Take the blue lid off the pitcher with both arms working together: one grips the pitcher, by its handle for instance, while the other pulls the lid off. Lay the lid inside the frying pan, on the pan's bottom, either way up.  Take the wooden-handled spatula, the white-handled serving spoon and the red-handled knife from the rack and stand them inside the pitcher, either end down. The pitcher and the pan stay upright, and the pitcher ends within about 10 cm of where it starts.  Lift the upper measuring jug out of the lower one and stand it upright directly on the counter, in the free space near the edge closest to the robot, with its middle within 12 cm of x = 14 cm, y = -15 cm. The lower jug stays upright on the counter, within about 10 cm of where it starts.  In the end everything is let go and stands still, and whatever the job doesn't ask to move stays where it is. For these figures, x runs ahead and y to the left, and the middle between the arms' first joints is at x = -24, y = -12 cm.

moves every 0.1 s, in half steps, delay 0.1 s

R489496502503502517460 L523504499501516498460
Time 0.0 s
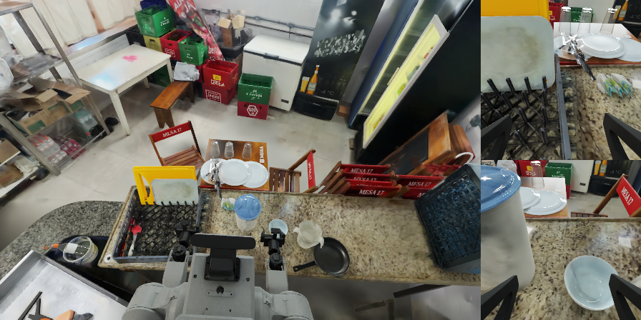C550 R554807374504537593600500495089e540793215 L434803383505535594600500494089e428795224

R480490503505504534460 L539504501503532500460
R463488503509506552460 L563510499504550498470
R456484505511510563472e444496501 L572516500506560499490
R454482506512510568488e454494498 L576518501506564499500
R455484504511508565500 L578512505507564500500
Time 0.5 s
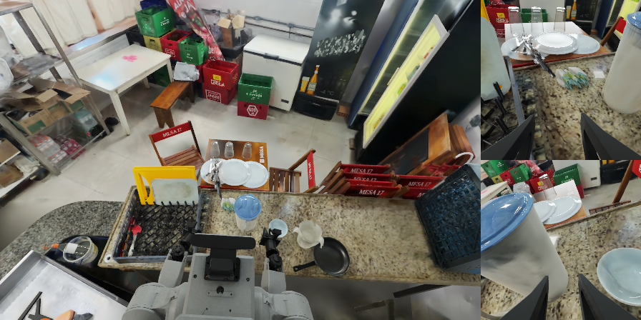C550 R544804374492530595589545493026e530792216 L454807380548531582587494452044e414794229

R463484503510510564500 L577510507508564499500
R455484504510510567500e446490500 L576510508508564499500
R452484504512510568500e468490496 L572510510508562499500
R479496502506506536500 L537500517507536500500
R489498502504508535500 L533498519507532500500
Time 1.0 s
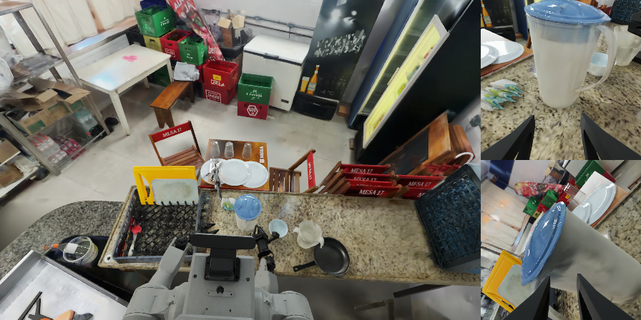C550 R533800375485516598554584495026e520790215 L476812379584525547550494414044e398795248

R489494505504506528500e514502495 L526504509506526499500
R474490505508506540500e509500494 L541506508504534498500
R483496503504502525500e536506492 L529500511506528499500
R506506499500504507500e540506492 L503496520505514504500e491498543
R489496502504504525500 L519498514504520501500
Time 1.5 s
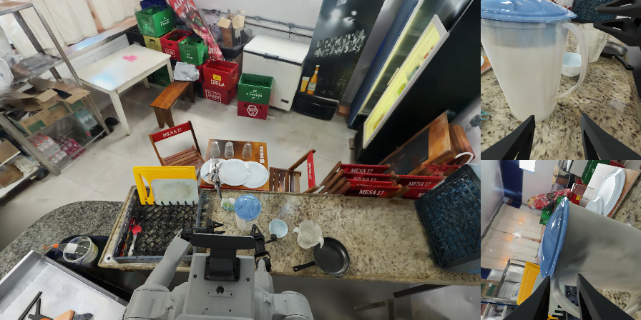C550 R530798375486509599532595496026e521790214 L485813379594522527529495404044e397796263

R486494502505504526500 L528504503503526500500
R480496503505506531500e511502498 L542506511506534499500
R489496505503504520500e548508496 L529498514507528498500
R490498503503502522500 L536496522507532498500
R505500504502504514500 L533498516506528499500
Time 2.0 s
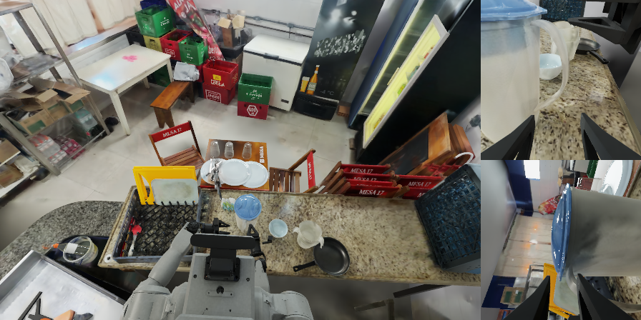C550 R525797375485503599510600499026e526790212 L494815376598519500501496400044e399796277

R495496504502504514500e536508502 L539502514506530499500
R491492506502504514500e556510501 L545500513505534496500
R502498504502502507500 L535498510505526496500
R512500507 L520492520504512498500
R508500506e540508507 L502492514503506500500
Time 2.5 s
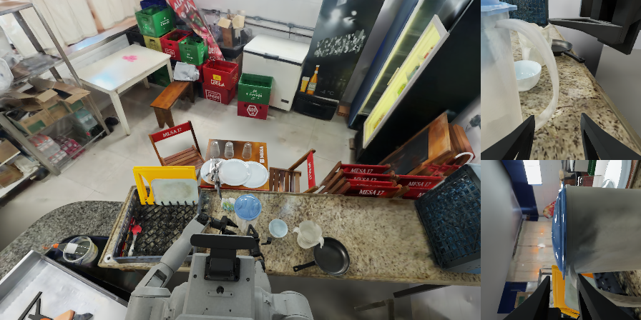C550 R524797375487501599501600499026e533791212 L506817376596516476476499403044e406796291

R504496505e545508506 L496496509
R502496504 L493498510
R514498505 L494498508
R501498506 L492498507
R493498502 L492498507
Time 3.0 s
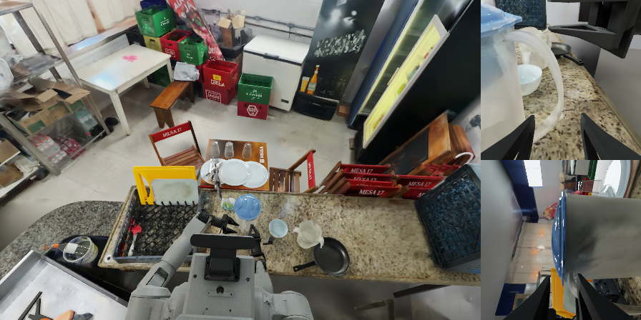C550 R524797375488500599501600500026e538792212 L505817377596516475475499403044e407796293

L492498507
L492498507
L494498505
L495498504
L496498502
hold
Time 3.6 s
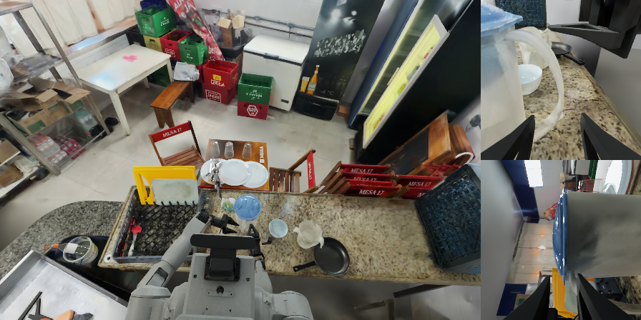C550 R524797375488500599500600500026e538792213 L505817377596517476475499403044e407796293

hold
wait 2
R503502517500494500500 L522504494500498500500
R507504535500490500500 L545506486500494500500
R504504542500490500500 L547506483500492500500
R505500541 L545502476500496497500
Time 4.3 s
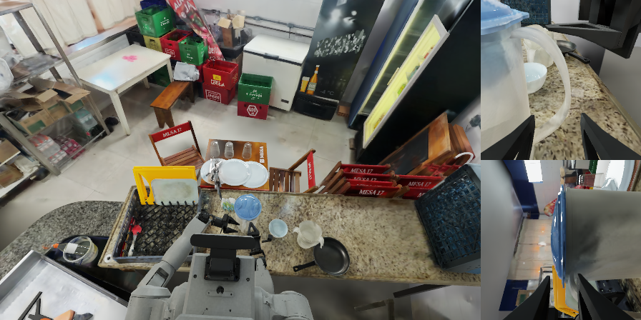C550 R525797380484500599500600500026e540794217 L509817377596517480479500402044e408797292

R495500531e515514533 L527504483498498499460
R491500526e514512528 L513504492500498500460
R494502518500498497474 L507502498500500500470
R499502512500500497474 L502500497500500500490
R499500504500500500489 L502500497497500500491
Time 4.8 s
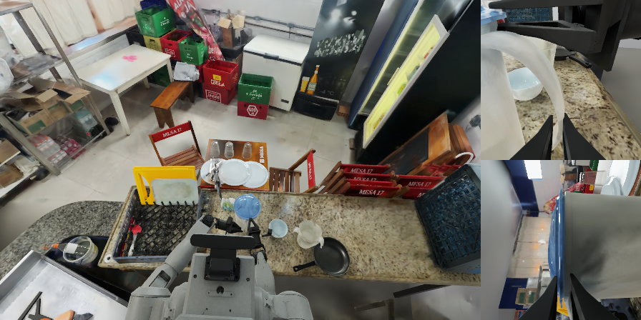C550 R523796386482499598499600501005e543797224 L513817375597517481481501402009e410798290

R502506501 L502502494497500500491
R500506500 L502504494
R500506500 L502504494
R500506500 L501502496
R500506500 L501502498
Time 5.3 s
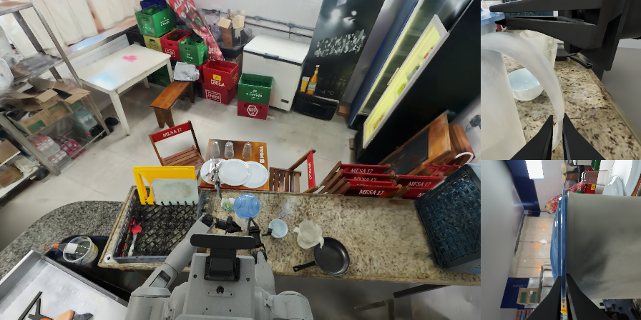C550 R523796386482499598499600501005e543797224 L513817375597516481481501402009e410798290

R500506500
R501506498
R501506498
R500504500
hold
hold
R500504500
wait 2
R500490500
R500476500
R500464500
R500454500
R500438500506500502496
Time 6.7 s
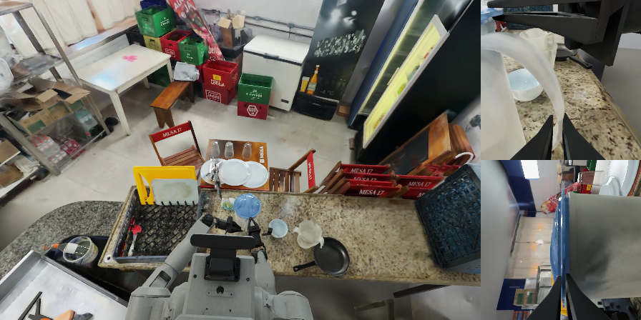C550 R523795386482503598500600497005e543797224 L513817375597516481481500402009e410798290

R500428500506500502496
R500426500509500502496
R500436500510500503496
R499454502509500502496
R497464500508500503496e512502504
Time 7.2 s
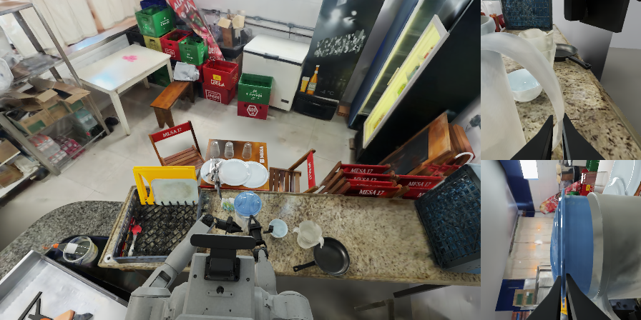C550 R524787386483504598501600496005e543797225 L513817375597516481480500402009e410798290

R497468500508500503496e512502504
R500470500509500502496
R500472500509500502496
R498474499508500503496
R498472499508500503496
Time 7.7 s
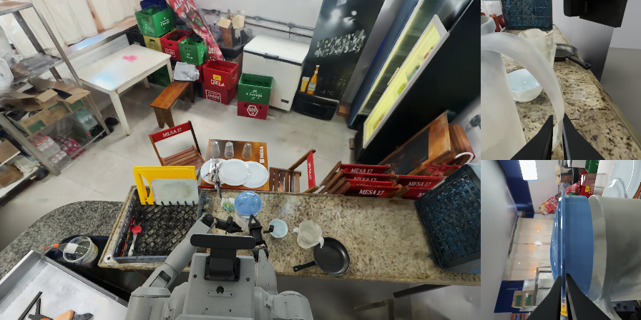C550 R524786386483504599501600496005e544798225 L513817375597516481480500402009e410798290

R497480500506500502496
R497488500
R500496500
hold
hold
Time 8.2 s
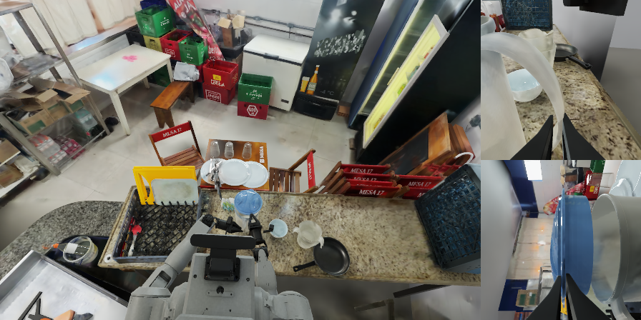C550 R524783386483501599500600499005e545797224 L513817375597516481480501402009e410798290

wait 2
R529500487500502500496 L498500499500500500534
R557504473500506500496 L497500500500500500534
R596510451498508499496 L497500500500500500526
R612522438496510499496 L499498502500500500507
R619520433495510496496 L467490508
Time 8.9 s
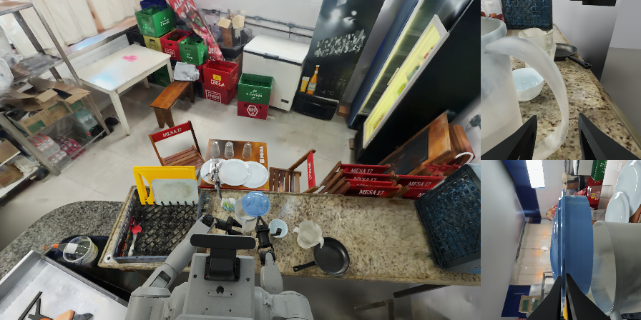C550 R541783379490500599499600500005e548794217 L513817375597516481480500402040e408798289

R614520432495510496496e515462429 L435484514
R611518433496510499496e506464435 L408486514497486510487
R615518435497512500496 L390488518496470519487
R612520436497510500496 L396492500493456527493
R613520434496510499496 L412500488488452531500
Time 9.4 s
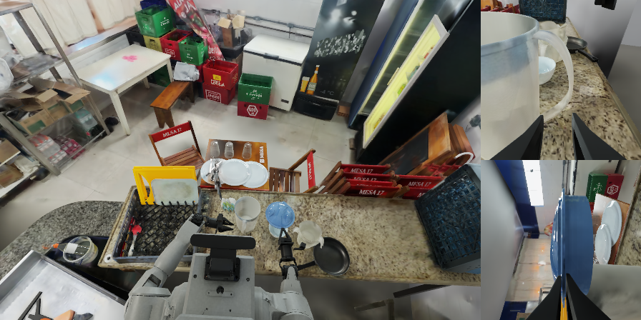C550 R572785364501501600500600499005e553786203 L492814381596526499501495400027e398795282

R567518460496506499496e489484475 L449504478489470522500
R566518461496506499496e481488481 L449500478490468520500
R586518454498508503496 L434492496490452527500
R625522441497514500496 L412486492490444535500
R627532439496512499496e494492488 L407494484487446535500
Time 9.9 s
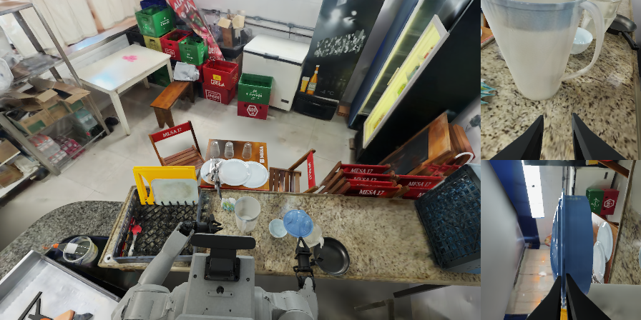C550 R597787351510501599500600499005e553782197 L475813379580551532542490410027e389793264

R617544445494510501496e485504504 L403496486486446532500
R617542449496512502496 L395494490485446531500
R619544453496512502496 L383494494483448527500
R616548456497512500496e508518523 L366498496484450525500
R573528474498508499496e490522527 L422496502493472512500
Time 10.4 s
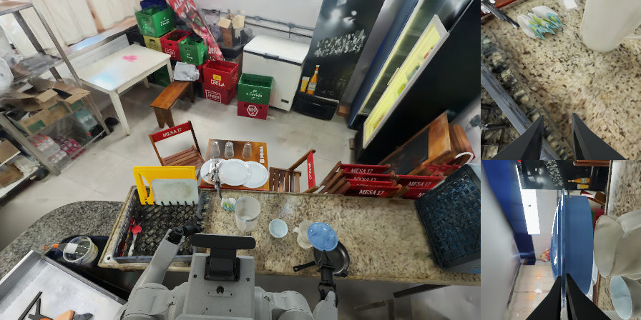C550 R628797338519506598499600494005e555781197 L446813379542574553580497441027e385789251

R570530479499508502496 L394498502488472516500e320382542
R581544475498506503496 L336498511485460524500e315362543
R602550466496510502496e522518531 L297500517482456524500e333362531
R602538466496512499496e521518533 L271504518479454522500e350362521
R552522486 L254506518477456521500e366364513
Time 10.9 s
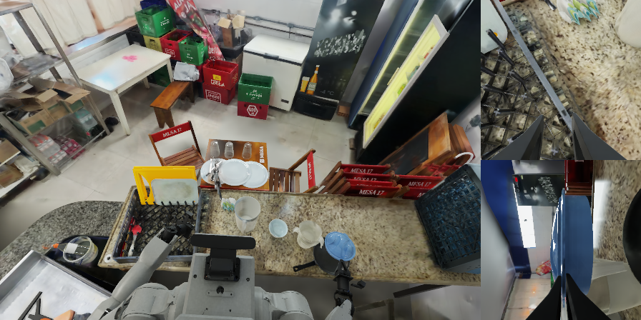C550 R652806329530508595499600492005e558785202 L430813380530579554588498453027e366776254

R520518500 L247510520477458518500e384372509
R511510498 L251508521479462515500e401380509
R511504498e497508510 L267506523482466511500e417392511
R508500499e492508511 L293506519484470508500e435408514
L322508516487476508500
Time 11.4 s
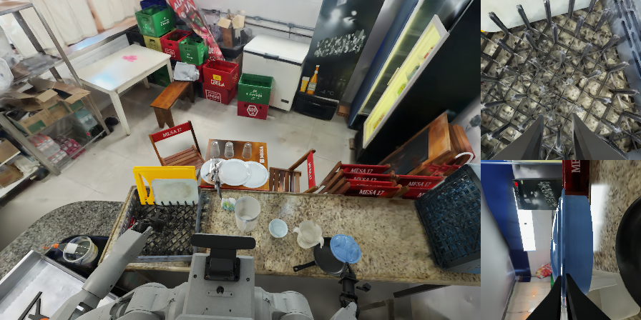C550 R655808329529507595498600493005e559786205 L380815385509588546598501479027e347755256

R497506500 L349508513488480506500
R497508498 L359508513489480505500e467440528
R498508499 L363508514489480502500e464432536
R498504499 L354502517488480506500
L372504522492484507500
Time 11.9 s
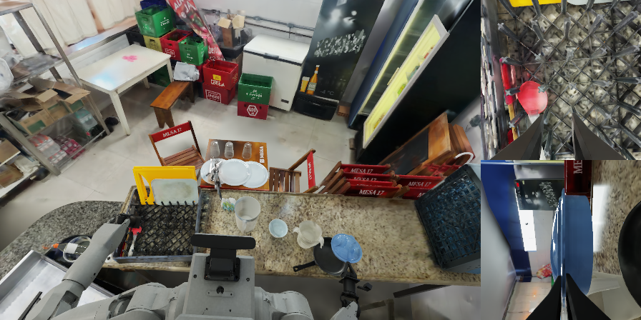C550 R655808329529508595498600493005e559787206 L344820386498593536600503497027e340742262

L408504531498488503500e483458550
Re491506506 L454530528497494500500e492476551
Re490506507 L478542531
L490532537502498501500
L500526534e508514536
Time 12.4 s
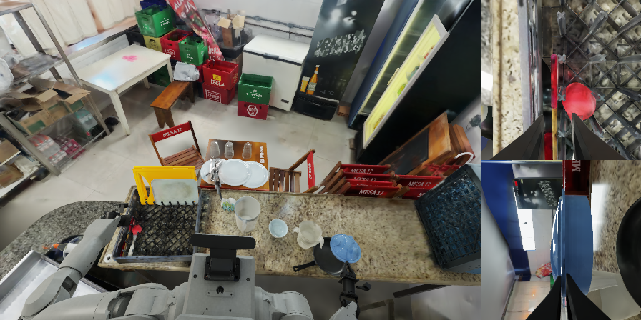C550 R654809330528508596498600492005e558788206 L331827391494594533600505502027e337737271

L503514527e499492529
L500500520
L490484517
L493482517
L497490508
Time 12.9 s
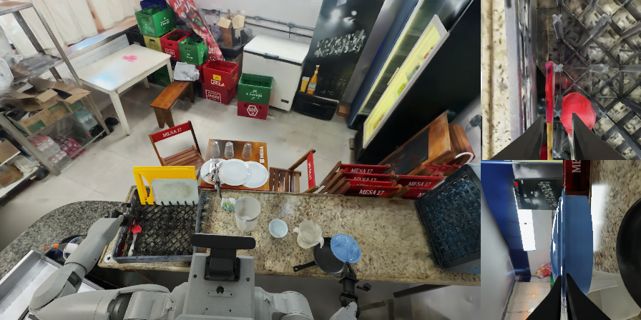C550 R654809329529508595498600492005e558788207 L332830393495595532600504503027e338739275

L499494504
L499496504
L499496504
L500496503
L500496503
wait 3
R500536500500502500496 L495506506
R498570499497502500496 L489512512
R497610500 L485520521
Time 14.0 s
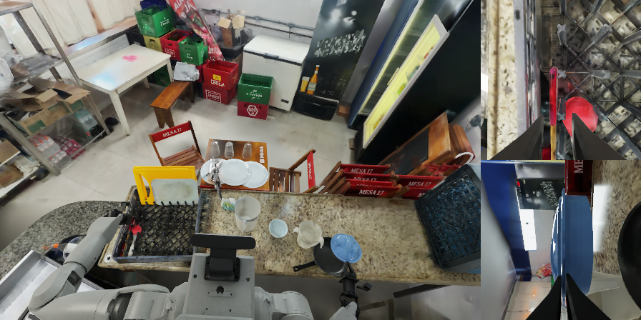C550 R655813329529507595499600493005e558789208 L330829395494594533600506503027e339739276

R493630502495500504496 L492534521e511518528
R493614502 L501544518e513520529
R492588501 L503540522
R482556504 L502524524
R475540507 L505514521
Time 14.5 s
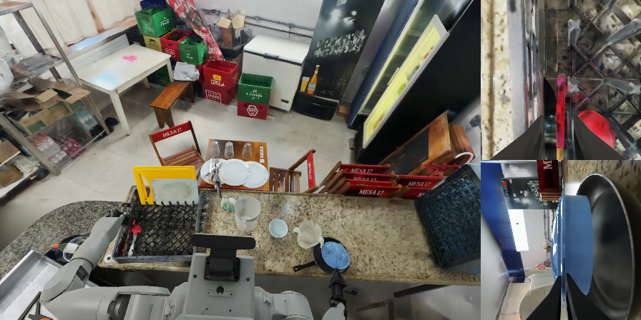C550 R650841329529512595496599489005e557792214 L328840398494594532600505503027e341744281

R481528506 L506512509
R493522502 L502510504e497490510
R497514500 L503508500e493484510
R500510500
L495486511
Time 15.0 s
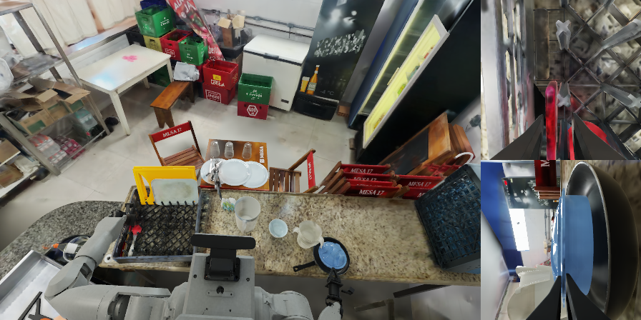C550 R648845330529511595497599490005e557793215 L330843398495595532600504502027e342745283

L495490506
L498496503
hold
hold
hold
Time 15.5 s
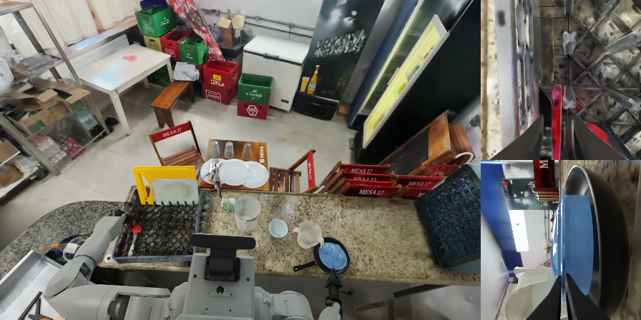C550 R649845329529511595497599490005e557793216 L329841400495594533600505502027e342744284

hold
R498500499497500500514 L500508503
R500500500498500499514 L499516504
R500500500500500500512 L498516506
L504520505
L503516502500500500472
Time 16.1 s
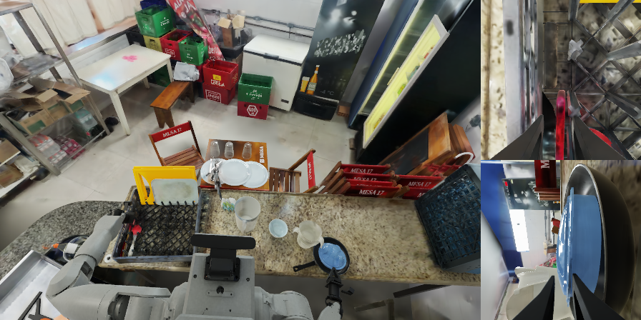C550 R649845330529510595497599490017e557793216 L328842401495594534600504503027e343745285

L500510500499500502472e498492509
L500506500499500502486e495488506
L500502500500500500492
L501504498500500500492
L500502500500500500492
